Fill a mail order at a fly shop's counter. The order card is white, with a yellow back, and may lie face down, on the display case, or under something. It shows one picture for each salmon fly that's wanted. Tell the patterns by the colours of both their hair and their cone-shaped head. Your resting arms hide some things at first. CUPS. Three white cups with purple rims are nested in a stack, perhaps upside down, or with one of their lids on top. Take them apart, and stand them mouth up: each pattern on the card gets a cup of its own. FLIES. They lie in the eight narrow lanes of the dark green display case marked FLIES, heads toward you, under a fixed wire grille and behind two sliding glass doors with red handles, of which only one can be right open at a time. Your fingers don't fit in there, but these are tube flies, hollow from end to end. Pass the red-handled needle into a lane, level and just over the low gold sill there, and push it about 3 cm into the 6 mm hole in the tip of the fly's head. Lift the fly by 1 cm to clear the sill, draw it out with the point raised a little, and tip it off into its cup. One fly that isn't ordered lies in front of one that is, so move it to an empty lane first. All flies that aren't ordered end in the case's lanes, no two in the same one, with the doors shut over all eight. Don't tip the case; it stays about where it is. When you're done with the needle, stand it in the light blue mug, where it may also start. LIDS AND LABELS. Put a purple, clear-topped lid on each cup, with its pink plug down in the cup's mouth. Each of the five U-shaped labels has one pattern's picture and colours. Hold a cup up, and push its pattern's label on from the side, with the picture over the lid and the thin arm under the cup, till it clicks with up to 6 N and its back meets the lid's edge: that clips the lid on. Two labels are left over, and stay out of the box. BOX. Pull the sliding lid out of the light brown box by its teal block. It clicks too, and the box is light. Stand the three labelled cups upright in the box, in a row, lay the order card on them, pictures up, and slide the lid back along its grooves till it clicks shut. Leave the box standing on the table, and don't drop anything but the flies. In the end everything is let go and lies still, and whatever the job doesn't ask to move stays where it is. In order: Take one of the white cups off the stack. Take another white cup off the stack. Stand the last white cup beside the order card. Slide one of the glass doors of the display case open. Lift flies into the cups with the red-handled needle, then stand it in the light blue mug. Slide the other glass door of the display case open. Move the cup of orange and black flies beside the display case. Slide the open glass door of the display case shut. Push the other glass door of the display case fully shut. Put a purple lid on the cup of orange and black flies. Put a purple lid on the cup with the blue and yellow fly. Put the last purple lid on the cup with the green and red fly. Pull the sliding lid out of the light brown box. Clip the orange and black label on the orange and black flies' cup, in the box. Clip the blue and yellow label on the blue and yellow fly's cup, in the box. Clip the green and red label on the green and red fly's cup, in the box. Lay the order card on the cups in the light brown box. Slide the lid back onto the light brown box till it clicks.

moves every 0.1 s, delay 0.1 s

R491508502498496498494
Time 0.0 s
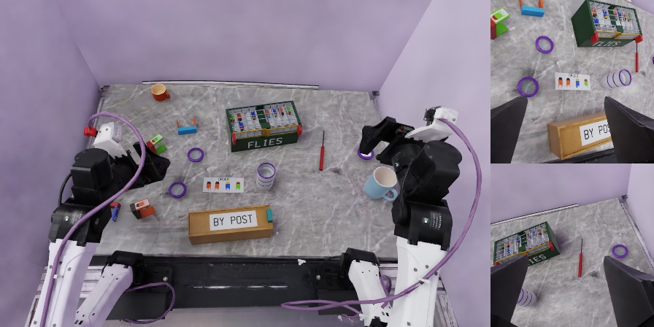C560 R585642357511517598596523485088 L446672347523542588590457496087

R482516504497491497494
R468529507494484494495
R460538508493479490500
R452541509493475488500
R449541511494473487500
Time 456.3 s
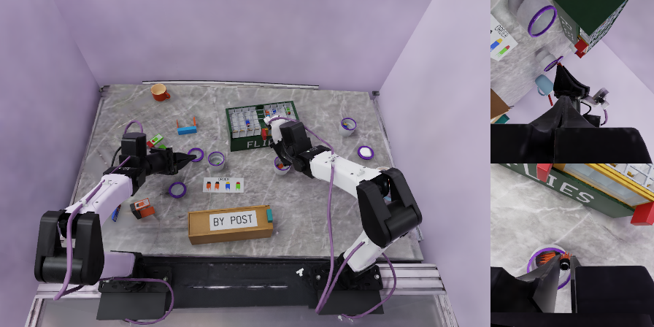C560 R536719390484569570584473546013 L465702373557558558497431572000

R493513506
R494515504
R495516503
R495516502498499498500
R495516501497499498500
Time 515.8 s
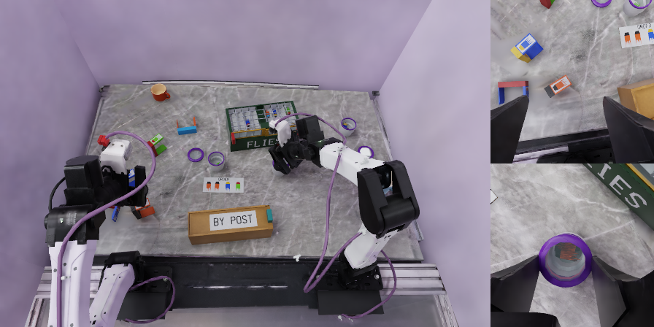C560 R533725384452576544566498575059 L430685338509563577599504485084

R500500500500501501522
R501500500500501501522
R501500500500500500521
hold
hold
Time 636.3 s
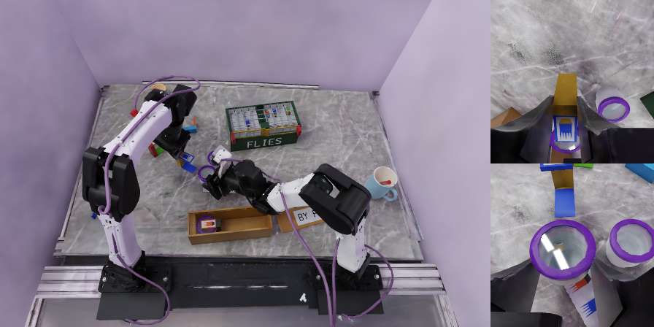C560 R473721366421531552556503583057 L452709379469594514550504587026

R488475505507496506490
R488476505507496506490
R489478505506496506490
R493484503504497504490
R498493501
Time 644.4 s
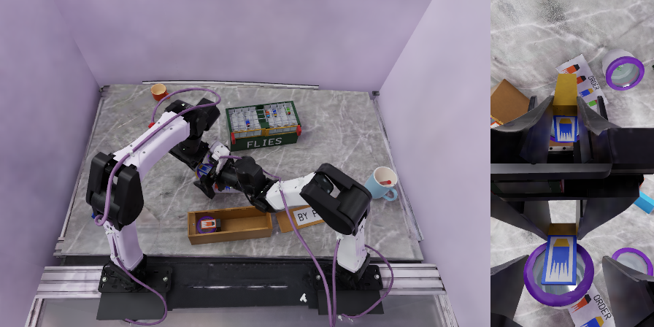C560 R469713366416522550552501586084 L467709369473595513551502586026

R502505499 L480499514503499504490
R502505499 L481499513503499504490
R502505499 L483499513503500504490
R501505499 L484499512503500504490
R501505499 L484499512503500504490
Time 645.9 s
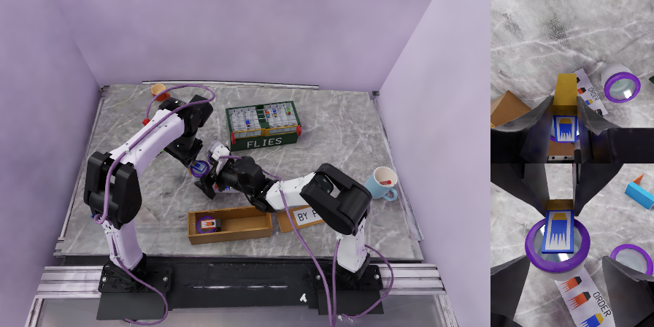C560 R470715366417524551553501585084 L462709372470594515550503586026

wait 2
R506500498 L495499500500501500490
R513499496 L488497501
R522498490 L488490489500507500490
R528493485 L490483476500511500490
R534483484502500503500 L494473456500519500490
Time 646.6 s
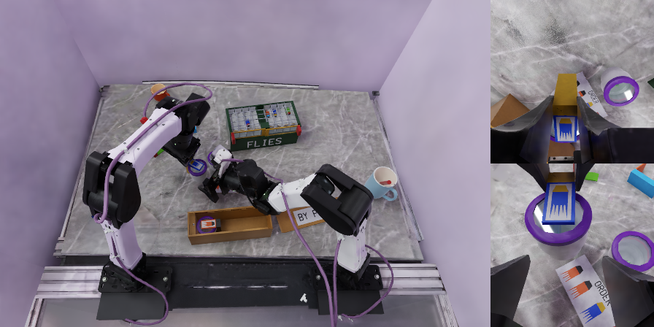C560 R475719363419529550553502585084 L459708372470594515553503585026

R537477484503501504500 L494464441500523500490
R541474487501504503500 L499462431499533501490
R544474490499506501500 L502465426498540502490
R551473495497511499500 L509478433496549503490
R559479496493514496500 L514489441495553504490
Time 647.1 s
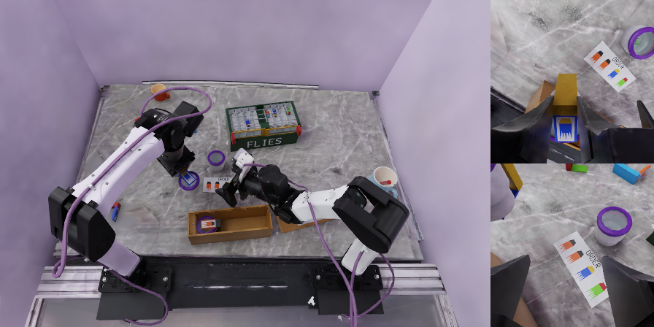C560 R490708359421525556558502582084 L459692351479593531580498560026

R569486496490518492500 L520500452494557504490
R576491496487521490500 L524506459494558504490
R581496494484522488500 L527507465495559503490
R583501492482523487500 L530505469496560501490
R584506491480523486500 L531504470497561499490
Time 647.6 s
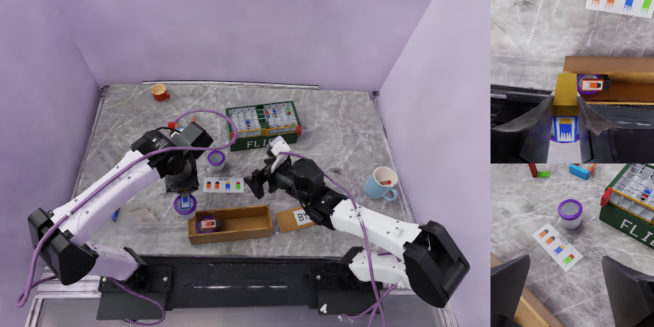C560 R513695360435529570574505567084 L466691338494593535600505503026

R582503490480522486500 L531504469498561499490
R580494491481522487500 L532505469498561499490
R579489490482521488500 L534504469498561498490
R577489488483520489500 L544508474498561498490
R576491485482519490500 L552513479498561498490
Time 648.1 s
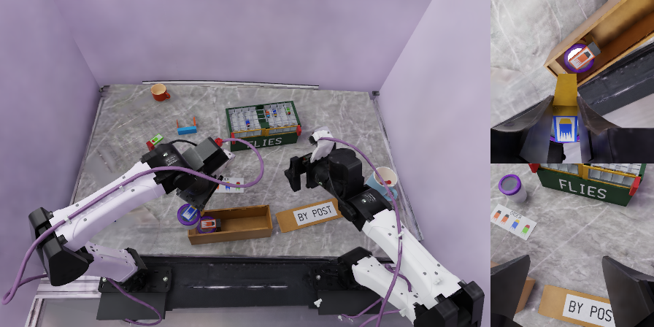C560 R548688361467548581594505535084 L476691328517594528573507432026

R566493484483515490500 L564519489497556498490
R557492484485511492500 L573521498498550496490
R541494485487506494500 L571516504499540494490
R532497487489503495500 L564513504499532493490
R515501490492499497500 L550508501499525493490
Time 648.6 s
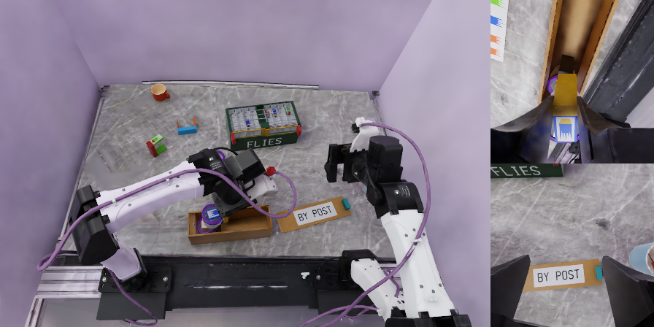C560 R571683359490560579599501512084 L495700328523596514530507405026

R504501493494496498500 L541505500498519493490
R497501496497495499500 L527502496498513494490
R495499498498495499500 L518499494497509494490
R496497499499495500500 L512497492497506494490
R496497500500496500500 L510496492497505495490
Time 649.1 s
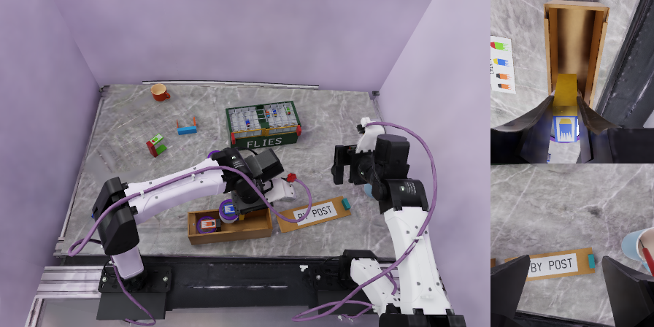C560 R575684357493565575599499510084 L504703331527596510513507401026

R497497500500496500500 L510496492497504495490
R498498500 L510496492497503495490
L509497493497503495490
L506497495498502496490
L504498497
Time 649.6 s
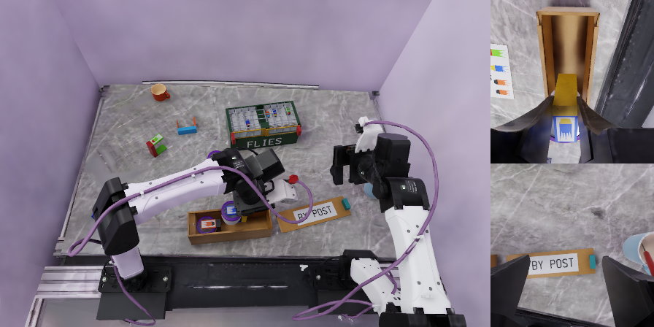C560 R573683357489565575599499515084 L506703329531595507510504401026

L501498499
hold
L498499500
L498499500
L498499500
L498499500
L498499500
L498499500
hold
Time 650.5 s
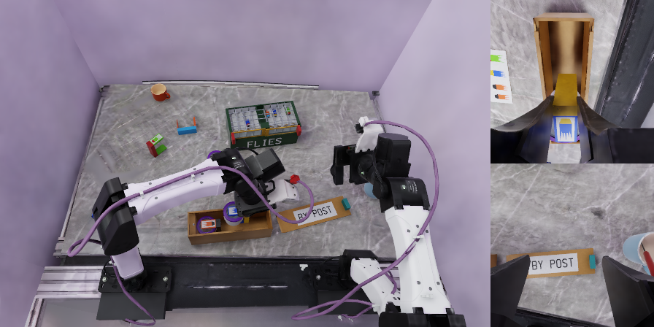C560 R574683357489565575599499515084 L507702329532594506510503401026

L498501500
L498502500
L498502500
L498502500
L498502500
L498502500
L498502500
L499502500
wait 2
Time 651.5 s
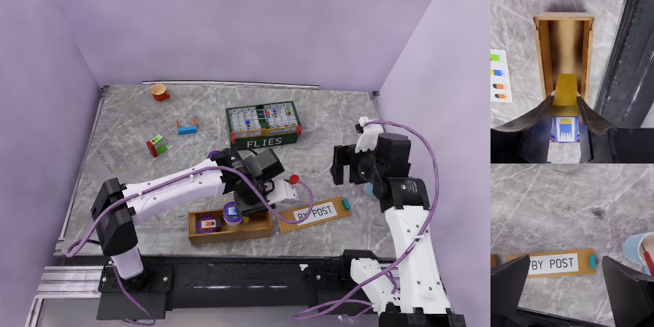C560 R574683357489565575599499515084 L507702329532594507510504401026

hold
L497500500
L494500501499499500490
L493500501
L494498501
L497497500
L498498501
L498499501
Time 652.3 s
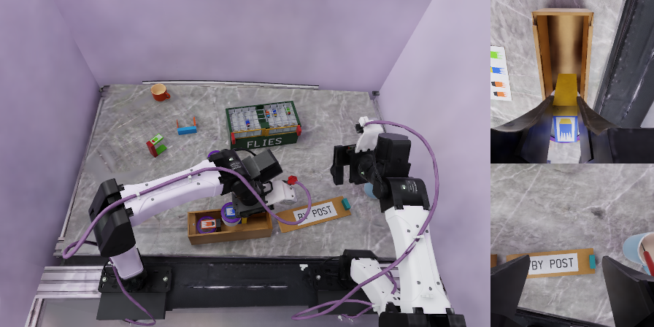C560 R574683357489565575599499515084 L506702328532595507510504401026

hold
hold
hold
hold
hold
hold
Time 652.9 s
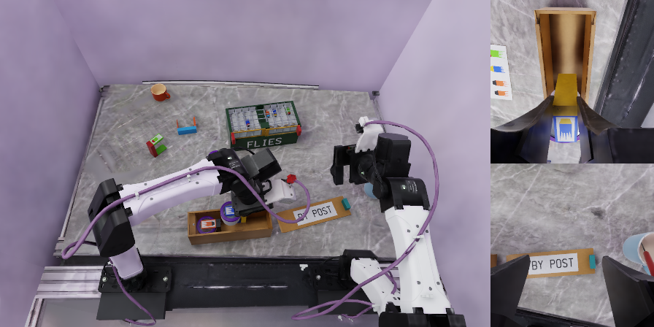C560 R574683357489565575599499515084 L505702329532594507510504401026

hold
hold
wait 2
L501505500
L502509501499499500490
L502518501
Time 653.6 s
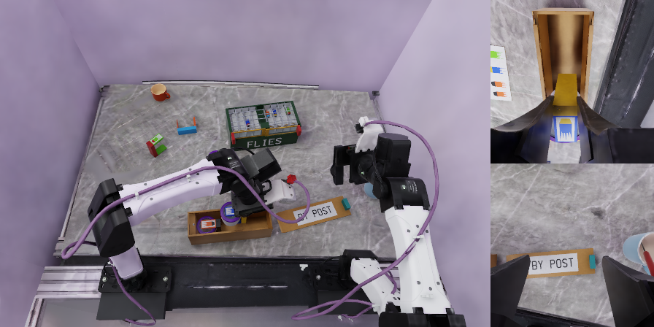C560 R574683357489565575599499515084 L505702329532595506510503401026

L504524503
L506530504
L508530505502499497490
L511531505502499496490
L510531505502499497490
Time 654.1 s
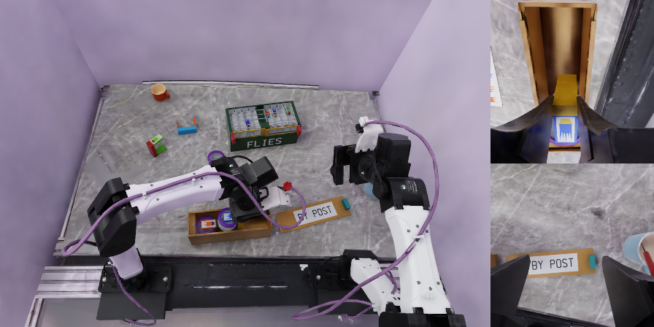C560 R574683357489565575599499515084 L504711328531595505510501401026

L507529504
L504531503
L501531502
L499533502499499504490
L498531502499499505490
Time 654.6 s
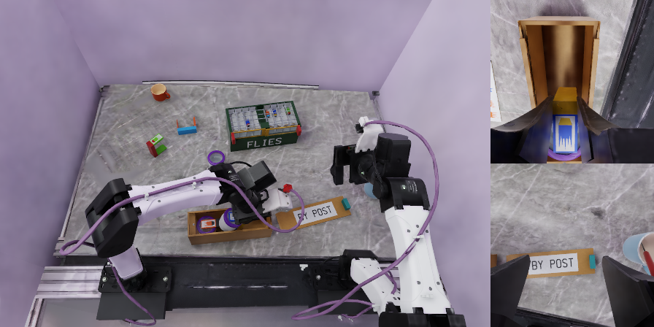C560 R574683357489565575599499515084 L506716329537593506510502401026

L494530501499499506490
L490529501499499506490
L489526501499499506490
L486524501499499507490
L483520500499499507490
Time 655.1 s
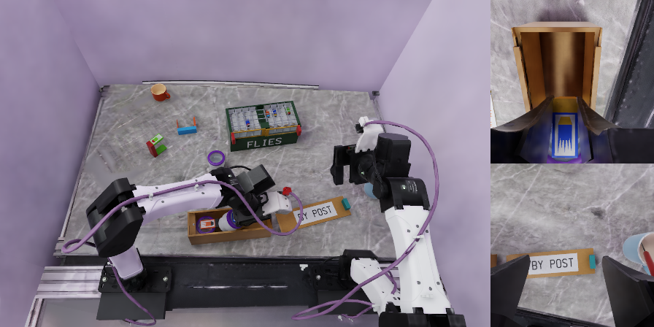C560 R574683357489565575599499515084 L507720329539592506510502400026

L483518500499499508490
L484518500499499508490
L485517500499499508490
L485517500499499508490
L485516500499499508490
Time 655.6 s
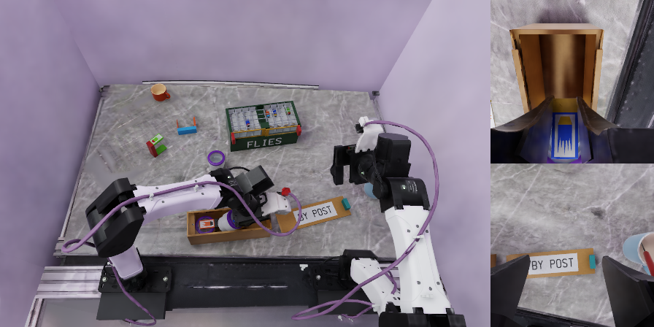C560 R574683357489565575599499515084 L507721329540592506510502400026

L485516500499499508490
L485516500499499508490
L485516500499499508490
L486515499499499508490
L488513499499499508490
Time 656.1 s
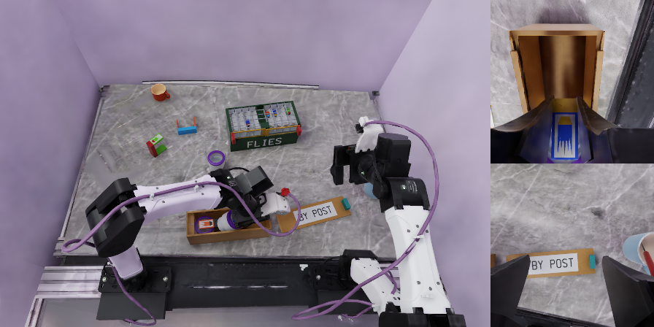C560 R574683357489565575599499515084 L506723329539592506510502400026

L491510499499499506490
L493508499499499505490
L495505499499499504490
L497502499
hold
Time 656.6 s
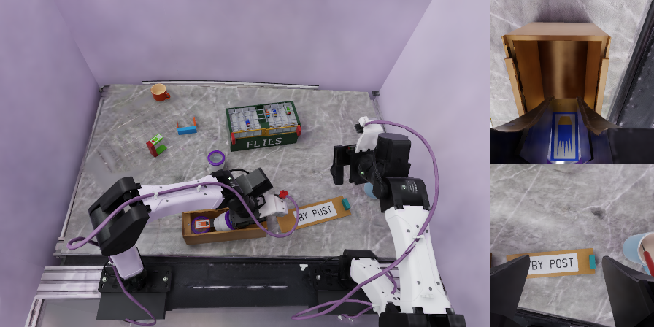C560 R574683357489565575599499515084 L504725329534594506510502401026

hold
L502499499
L503498499
L504498500500500498514
L504498500500500498511
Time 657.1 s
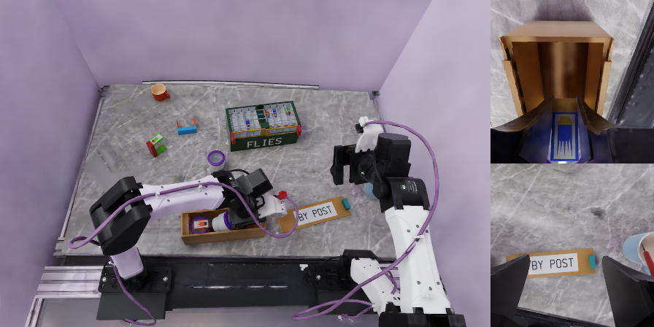C560 R574683357489565575599499515084 L503726329532595505510502401026

L504497500500500498510
L505496501
L507496501501500497500
L507496501501500496500
L507496501501500497500
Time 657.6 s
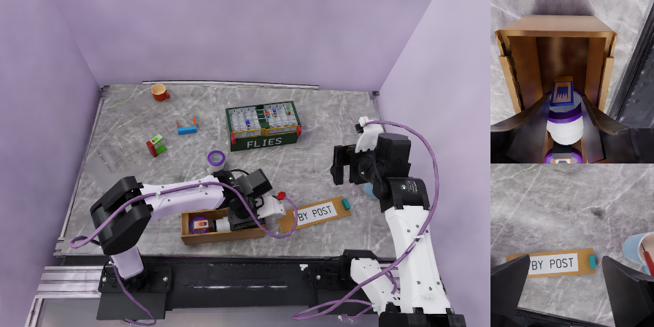C560 R574683357489565575599499515084 L501726328530595505510502401036

L507496501501500497500
L507496501501500497500
L506496502501500497500
L506496502501500497500
L505496502
L504497501
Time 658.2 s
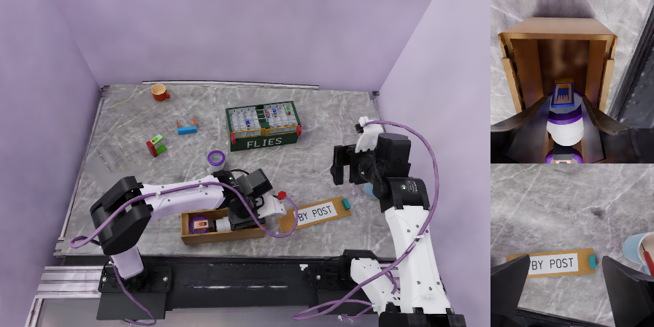C560 R574683357489565575599499515084 L502726329531595505511502401036

L503497500
L502497500
L501497500
L501498500
L501497500
L501498500
L501498501
L501498501
L501498501
L501498500
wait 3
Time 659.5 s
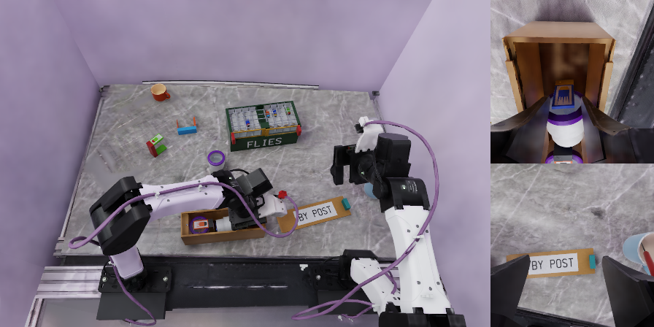C560 R574683357489565575599499515084 L503725329532594506511502401036

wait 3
L499500500499500504500
L499500500499499507500
L498500500498498512500
L494507498497498518500
L488514496496497524500
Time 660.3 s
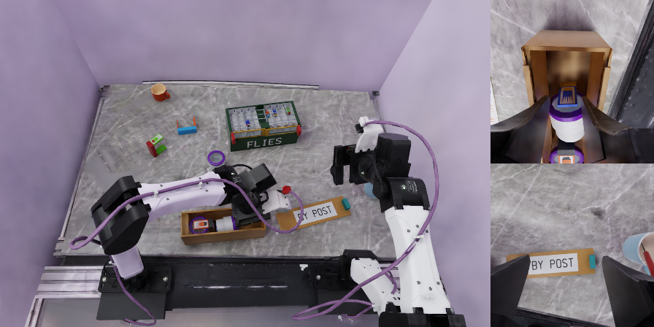C560 R574683357489565575599499515084 L507721331532595507512503401036

L483515495496497526500
L481512495497497527500
L480510496497497526500
L480509496497497525500
L479510496497497523500
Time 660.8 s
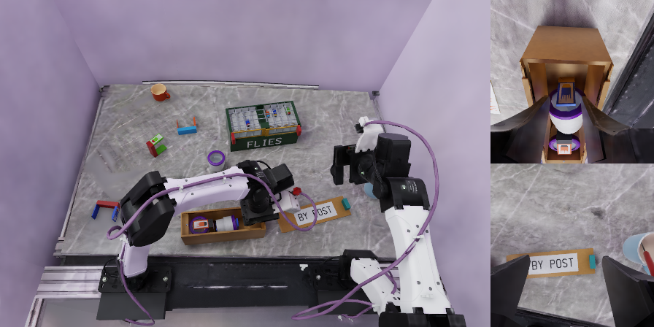C560 R574683357489565575599499515084 L508721330512599504514502401036

L479510496498498519500
L480510495499499515500
L482509496499500512500
L486509497499500510500
L488510498499500509500
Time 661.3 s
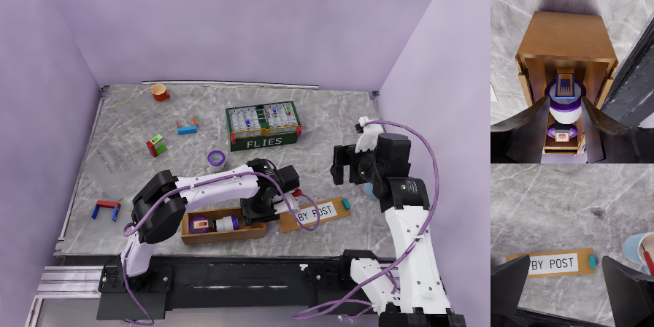C560 R574683357489565575599499515084 L505721330502600502516502401036

L490509498500500507500
L493507499500501505500
L496503499
L497502499
L498502500
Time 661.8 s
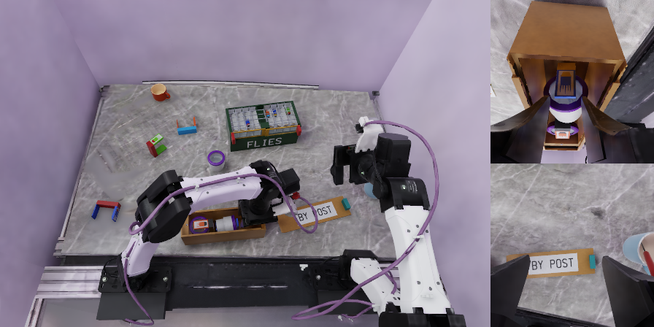C560 R574683357489565575599499515084 L504723330496600503515503401036

L499502499
L499502499
L499502499
L499502499
hold
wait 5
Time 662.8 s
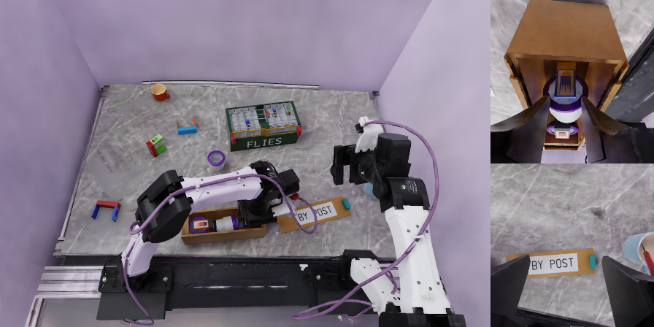C560 R574683357489565575599499515084 L503724329495600502515503401036

hold
L499502500
L497504501
L497505501
L499505502
L502505504
L503505504
L502505504
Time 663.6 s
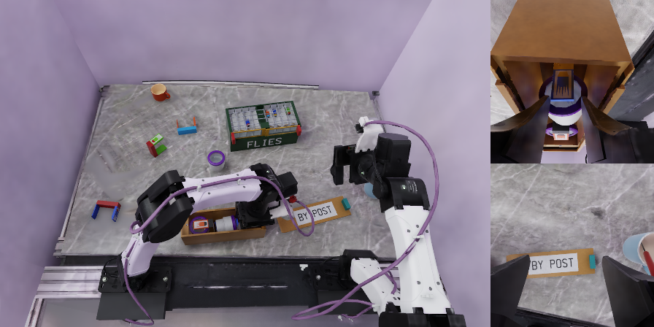C560 R574683357489565575599499515084 L501726328493600501515502401036

L502505504
L502505504
L502505504
L502504504
L502503503
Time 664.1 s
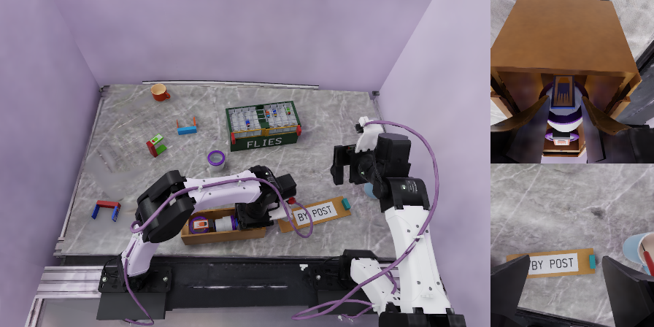C560 R574683357489565575599499515084 L501728329493600502514503401036

L501501503
L501500502
L501500502
hold
L500500500500500500500
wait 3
L499500501500500500465
L498500501500500500465
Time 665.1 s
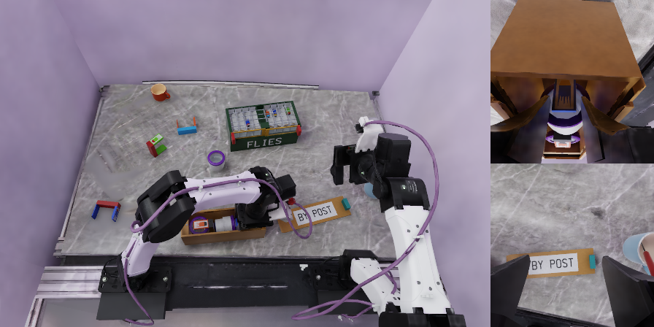C560 R574683357489565575599499515084 L501729329493600503513503401026

L499500500500500500475
L499500500500500500476
L499500499500500500476
L500500500
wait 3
L500498500
L501496501
L501495501
L502493501
L503489502
L504485503
L505481503
L507478504
L507477505
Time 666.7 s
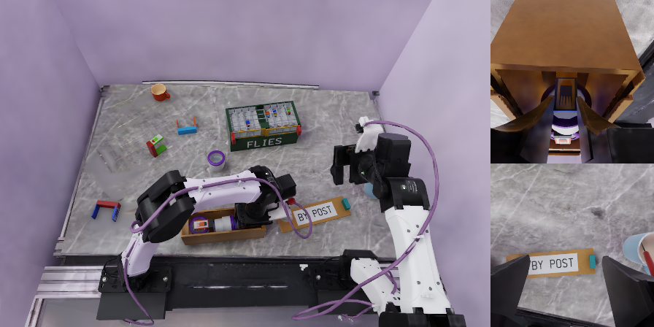C560 R574683357489565575599499515084 L501727329493600502513503401026

L506477504
L505481503
L504485503
L503489502
L503491503
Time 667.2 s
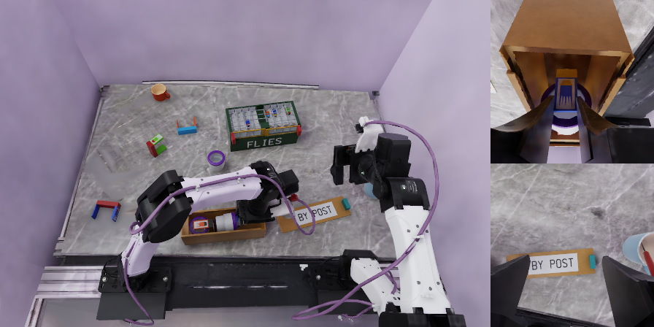C560 R574683357489565575599499515084 L501723329492600502513503401026

L505491503
L505491503
L505492503
L503496502
hold
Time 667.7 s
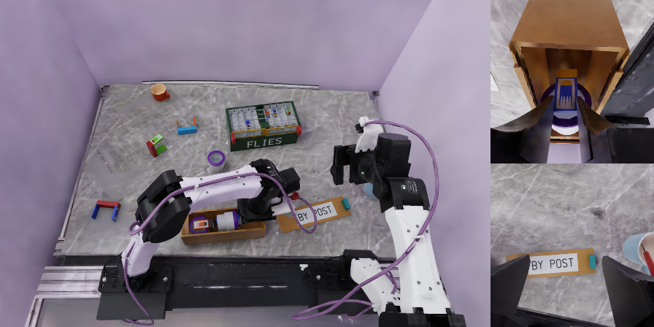C560 R574683357489565575599499515084 L502721330494600503513504401026

hold
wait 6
L500493501
L500486501
L500480500
L498477499
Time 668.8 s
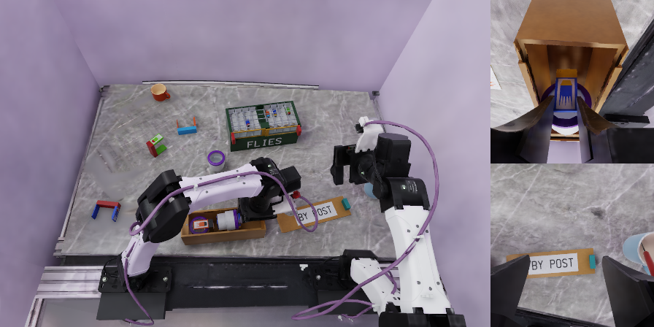C560 R574683357489565575599499515084 L503718330495600503513504401026

L496476498
L495475497
L494475497
L494475497
L493475496
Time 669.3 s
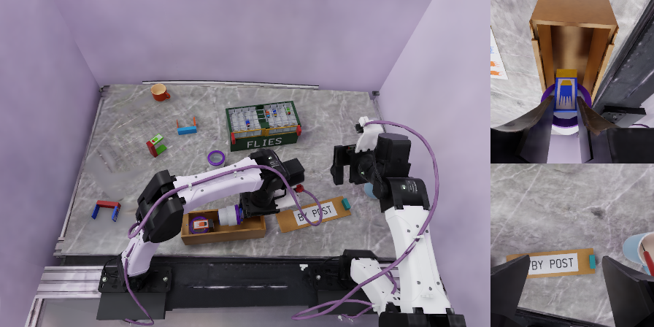C560 R574683357489565575599499515084 L504710331495600504513504401026

L494475495
L492476490500501500490
L490477485501502498490
L486474477502503494490
L483467472503504490490
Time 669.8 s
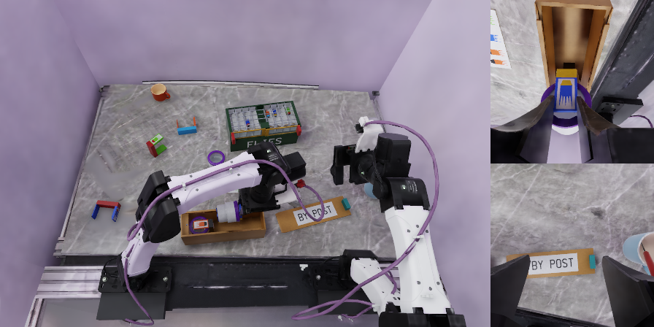C560 R574683357489565575599499515084 L503703330496600504513504401026

L480462466505505486490
L480462464505505483490
L479469464505504482490
L479474465504504482490
L478480466504503481490
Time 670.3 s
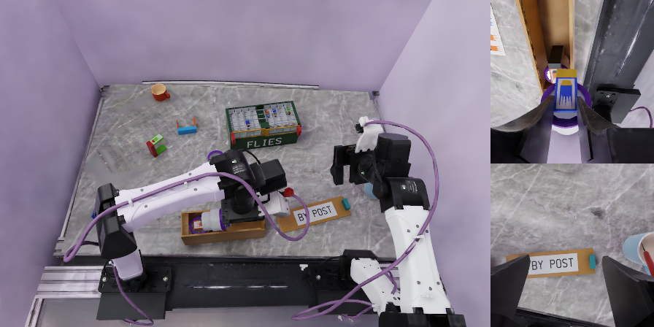C560 R574683357489565575599499515084 L492689317512599509505508401026

L478483466504504480490
L477488467503504477490
L478491467502504475490
L490495474500502471490
L504497480499502468490
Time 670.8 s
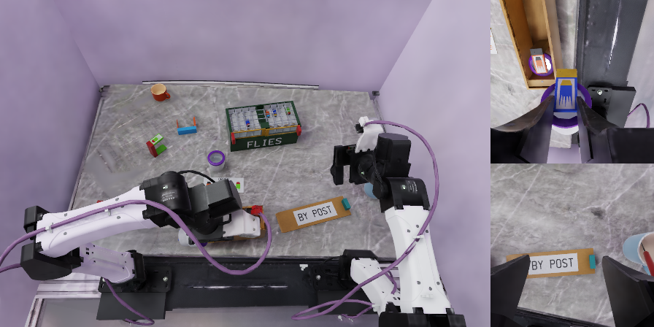C560 R574683357489565575599499515084 L478684305536593511500512401026

L524498491497500466490
L538497499496500465490
L551492508496499464490
L558488516496498462490
L562482521497499462490
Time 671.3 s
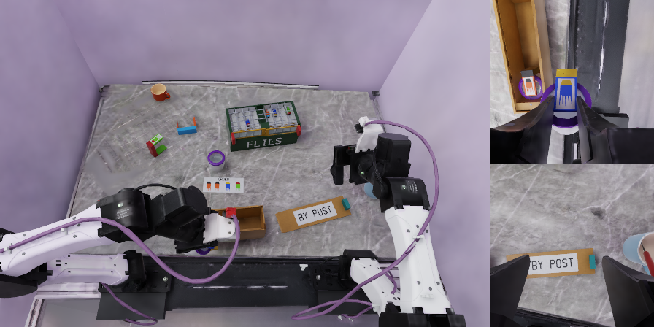C560 R574683357489565575599499515084 L482687304561579509504508400026

L563477524498500462490
L561472526500501462490
L558469528501502463490
L550468532504502464490
L544464536506503464490
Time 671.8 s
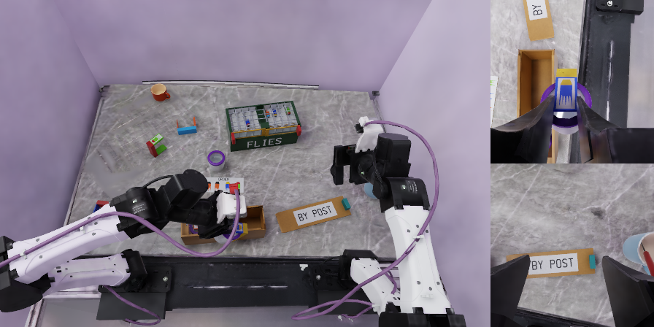C560 R574683357489565575599499515084 L499685315584553510511502401026

L533467525507503470490
L524471513506504477490
L517475501505505484490
L512480498503504488490
L510486496502503491490
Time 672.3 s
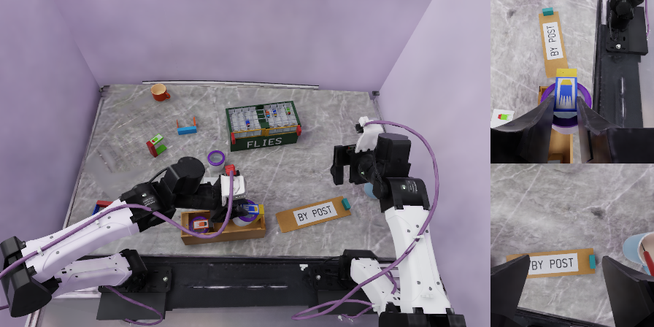C560 R574683357489565575599499515084 L505681322592537512511504401026

L509488497502503492490
L507489498502502493490
L505491500502501494490
L504491501502500495490
L503492501502500496490
